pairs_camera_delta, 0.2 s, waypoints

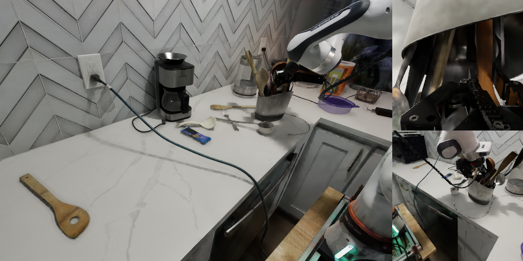R 399 -230 964, -30 39 87, -95 -3 -31, 24. Camera 464, 6 -84 -53

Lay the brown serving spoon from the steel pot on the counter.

position x=+3 y=-13 z=-10 rotation rx=+2.6 ry=+0.1 rz=+1.0 grip=-24
